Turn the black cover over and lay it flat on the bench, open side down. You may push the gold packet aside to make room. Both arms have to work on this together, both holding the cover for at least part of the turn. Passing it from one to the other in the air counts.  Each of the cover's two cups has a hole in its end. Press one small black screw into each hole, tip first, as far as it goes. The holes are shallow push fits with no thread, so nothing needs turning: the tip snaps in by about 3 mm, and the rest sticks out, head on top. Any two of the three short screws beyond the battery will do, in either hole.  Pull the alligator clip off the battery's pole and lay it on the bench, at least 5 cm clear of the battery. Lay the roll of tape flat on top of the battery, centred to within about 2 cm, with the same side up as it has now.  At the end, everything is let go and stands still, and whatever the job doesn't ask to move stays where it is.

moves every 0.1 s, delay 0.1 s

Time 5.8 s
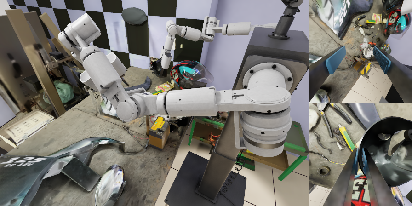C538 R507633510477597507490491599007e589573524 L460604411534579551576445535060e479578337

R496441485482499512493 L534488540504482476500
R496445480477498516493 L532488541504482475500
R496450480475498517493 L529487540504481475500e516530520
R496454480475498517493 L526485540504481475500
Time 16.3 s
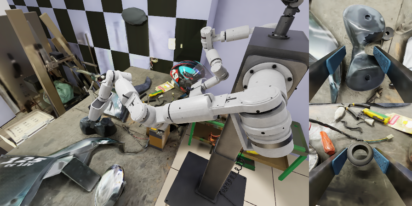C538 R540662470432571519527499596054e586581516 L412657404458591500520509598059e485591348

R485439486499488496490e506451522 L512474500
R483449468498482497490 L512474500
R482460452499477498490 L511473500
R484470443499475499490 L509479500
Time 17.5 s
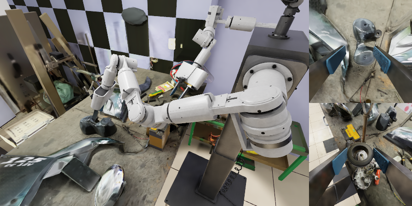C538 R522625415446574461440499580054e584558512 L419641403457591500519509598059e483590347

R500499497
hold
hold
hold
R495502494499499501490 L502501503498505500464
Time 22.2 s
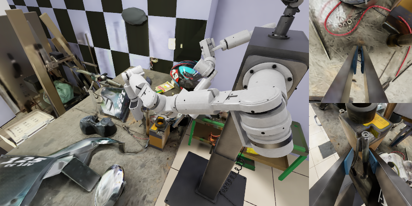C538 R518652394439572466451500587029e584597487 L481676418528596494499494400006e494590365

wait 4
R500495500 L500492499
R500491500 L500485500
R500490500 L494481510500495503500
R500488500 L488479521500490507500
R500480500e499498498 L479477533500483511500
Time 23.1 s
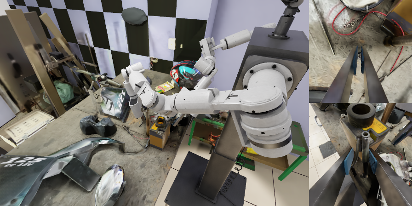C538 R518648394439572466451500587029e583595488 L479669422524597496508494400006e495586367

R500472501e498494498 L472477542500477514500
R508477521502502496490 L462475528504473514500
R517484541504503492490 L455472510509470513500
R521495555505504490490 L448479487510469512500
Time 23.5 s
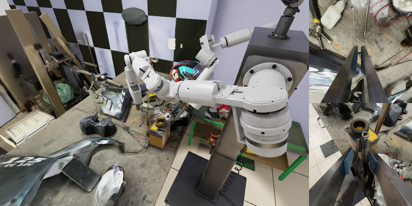C538 R522639402443576469453500588029e583592492 L464658434504600509547506412006e495580368

R523503559505504489490 L449478484512470511500
R524507562505505489490 L447479481513469509500
R524506561505505489490 L447479482514469507500e490520467
R524506562505505488490 L447481482515468502500e494516474
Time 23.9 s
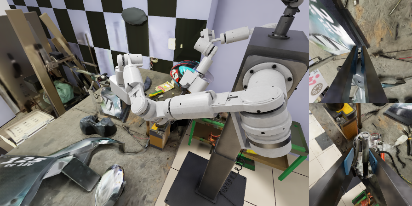C538 R532641427455587478458501591029e585588508 L441648428482595524579528446006e485588350

R524506561505505488490 L447484482517467498500
R524509561506504489490 L448486483518468494500
R524511560506504489490 L451489484520470490500
R518529549505503488490 L453490486521471488500
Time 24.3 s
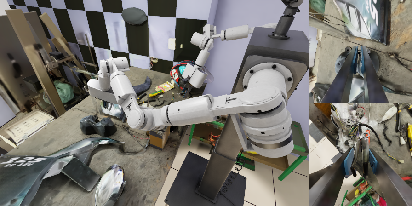C538 R543645452469594488465500594029e590587521 L420643421476589539596527497006e482592341

R512546539504503489490 L454491486521471488500
R506554523503502491490 L460494488523475493500
R501555512503500492490 L465498489524479500500
R501544504502500495490 L476506492522486508500
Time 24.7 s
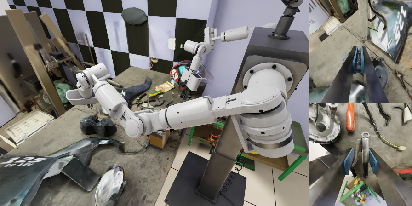C538 R545665464483598494467500594029e595593526 L402639416467575558591509540006e484599333

R501532502501500497490 L486510494518492513500
R500522501 L495515496515496515500
R500516500 L499514499515498518500
R500508500500500500516 L501514499514498518500
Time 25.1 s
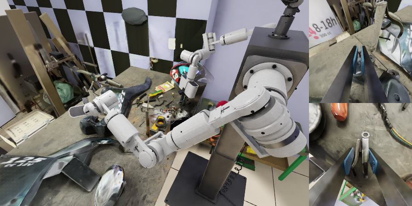C538 R545675465485599495467500594029e596598524 L398643415447548570584518551006e495620323

R500503500500500500516 L501514498513498517500
R500500500500500500513 L501510500509499512500
L500507499506499508500
R501492499500500501500 L500504500503499504500
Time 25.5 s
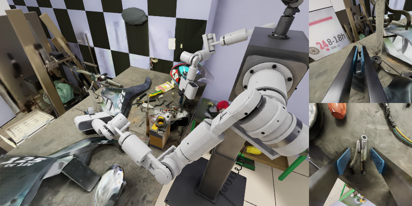C538 R545676465485599495467500594044e596599524 L398647414439526574579527556006e505631318

R502484499499500502500
R505468498499500504500
R506454497498500505500
R506448496498500506500e498481509
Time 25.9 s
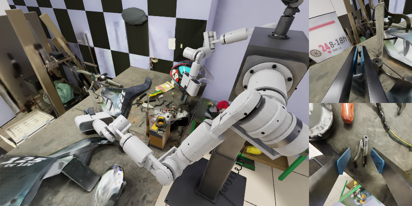C538 R547664462480598492466500594044e596594527 L398647414438525575578527556006e505632317

R507448497498500506500e497479507
R505462497499500504500
R503476499500500502500
R501489499
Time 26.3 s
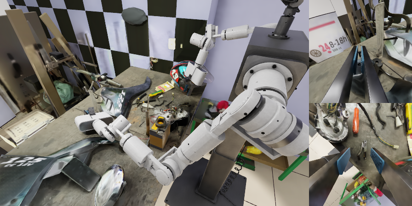C538 R549647462474596491466500594044e595588529 L398647414438525575578527556006e505632317

R500497500
hold
hold
L499504497499500501500
L499508494497500503500
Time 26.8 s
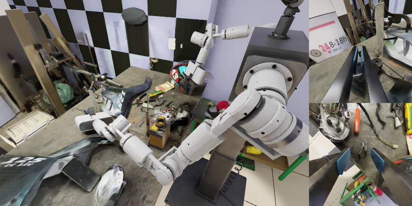C538 R550647461475596491466500594044e594587529 L397647414438525574578527556006e506632317

L500509494498500503500
L500508496
L500508497
L500507498
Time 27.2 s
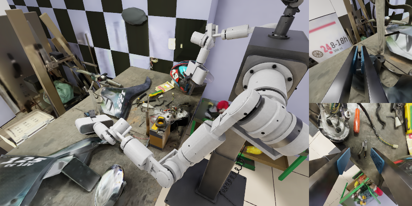C538 R550647461475596491466500594044e594587529 L397650413437524574577530556006e506632315

L501507498
L501507498
L500505498
hold
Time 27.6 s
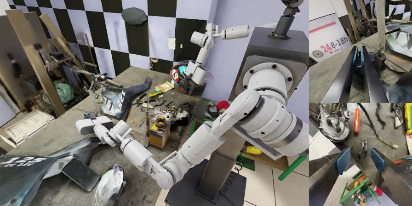C538 R550647462475596491466500594044e594587529 L397651412437523574577530556006e506632314

L500498500
L500495502
L500495502
L500494502
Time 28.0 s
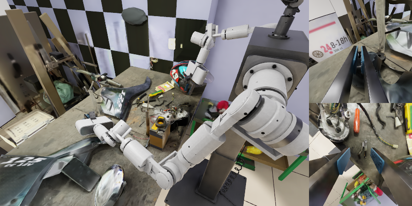C538 R550647462475596491466500594044e594587529 L397651412437525574577531555006e506632315

L500496501
hold
hold
hold
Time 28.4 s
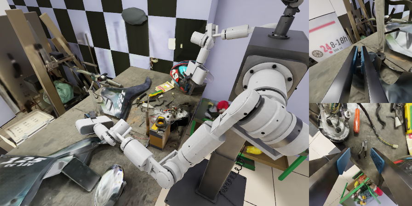C538 R550647462475596491466500594044e594587529 L398651412437525574577531555006e506633315

L500504499
L500508498
L500505498499500500518
L500501500499500500518
L500500500500500500511
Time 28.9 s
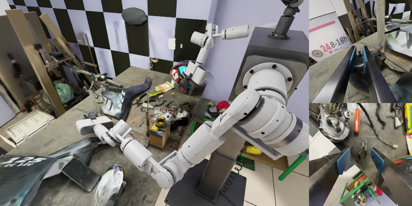C538 R550647462475596491466500594044e594587529 L397652412437525574577531555023e506632315

hold
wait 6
L500493502
L499485504
L499482505497501495500
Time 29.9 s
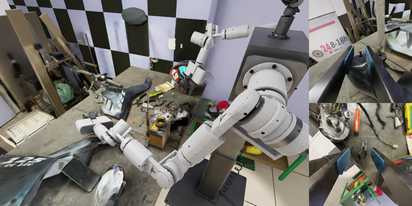C538 R550647462475596491466500594044e594587529 L398651412438526574578531555023e505631316

L499481504493501489500
L499482500488501483500
L500487497485501478500
L502487498484501477500
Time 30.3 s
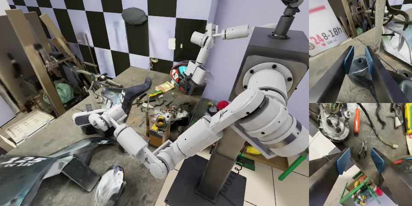C538 R550647462475596491466500594044e594587529 L398645413449552568585518550023e496621323

L504487499482501477500
L516491508477506486500
L528495516473511494500
L542505523473516503500
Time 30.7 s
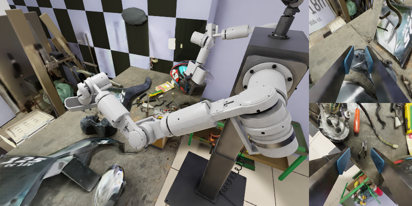C538 R550647462475596491466500594044e594587529 L405643415469582548592513538023e484600335

L549511527474520509500
L555518522477520505500
L558521514480518499500
L559521507483516493500
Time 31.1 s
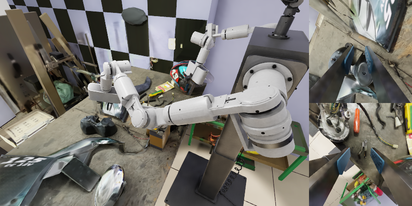C538 R550647462475596491466500594044e594587529 L428650424473593526596527503023e486595349

L560522503485514490500
L560522502486513488500
L561522502486514487500
L549525501488515490500
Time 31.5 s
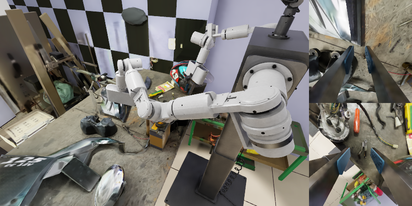C538 R550647462475596491466500594044e594587529 L454661424494599508597508478023e491594358

L537528502491516493500
L519524501495513497500
L505518501499510499500
L500510500500505500500
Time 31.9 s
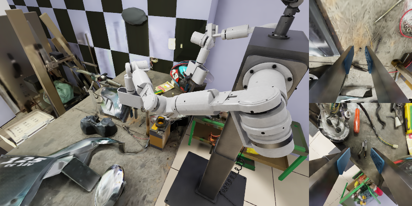C538 R550647462475596491466500594044e594587529 L463670425500600501591500458023e495593365

L500503500
hold
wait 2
L500505500500501500494
L500510499500501500494
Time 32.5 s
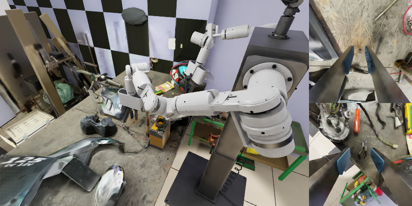C538 R550647462475596491466500594044e594587529 L463671425500600501590500457021e496594365

L500513498
L500513498500501500500
L500511499
L500508500
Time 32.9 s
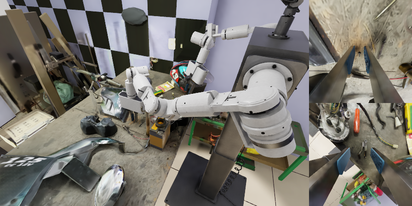C538 R550647462475596491466500594044e594587529 L463676424500600501590500456018e496596365

L500504500500500500487
L500501500500500500487
hold
hold
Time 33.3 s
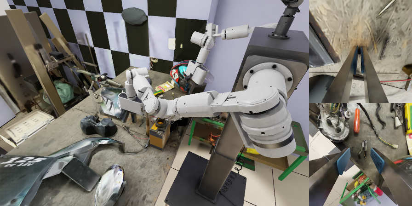C538 R550647462475596491466500594044e594587529 L463677424500600501590500456006e496596364

hold
hold
L500500500500500500506
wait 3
L500492500
L500484500
L499473500501494500500
L498464499501487500500
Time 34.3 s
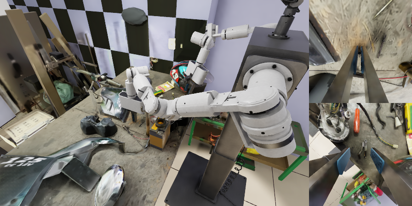C538 R550647462474596491466500594044e594587529 L464672424500600500591500459006e494596362

L482458491506480504500
L466456484512474507500
L454460476516472508500
L452462475519472508500
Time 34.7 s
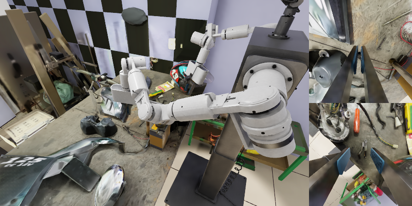C538 R550647462474596491466500594044e594587529 L451653419490598516599511495006e489598350

L454471476523473504500e490520446
L457479478526475501500e497526446
L463487480527478503500
L468492484528480505500
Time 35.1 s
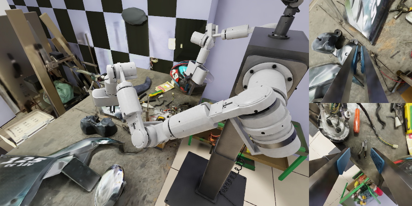C538 R550647462474596491466500594044e594587529 L433642411474586544593509536006e489611330

L478502488526485509500
L486507491523489514500
L494512494520493516500
L498514497518495518500
